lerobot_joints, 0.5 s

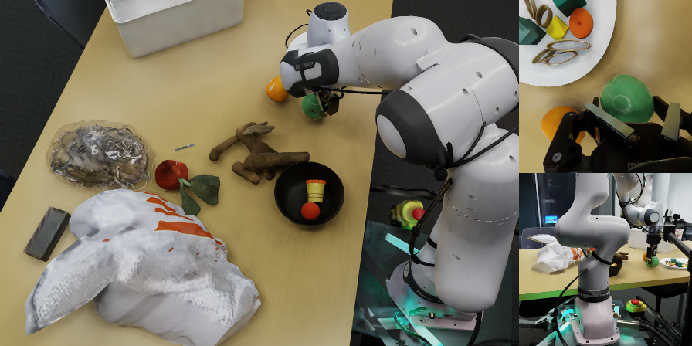R joints -3 15 -44 -131 17 142 -112, 354 -396 33, 0 0 -100, -77 63 0, 83. Camera 297 360 1074, 13 -44 -89, -96 -26 -1
{"j1.pos": -3.4, "j2.pos": 15.2, "j3.pos": -44.4, "j4.pos": -130.7, "j5.pos": 16.8, "j6.pos": 142.3, "j7.pos": -111.5, "grip.pos": 99}

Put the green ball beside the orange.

{"j1.pos": -2.0, "j2.pos": 12.2, "j3.pos": -46.0, "j4.pos": -130.7, "j5.pos": 13.3, "j6.pos": 140.1, "j7.pos": -109.1, "grip.pos": 100}
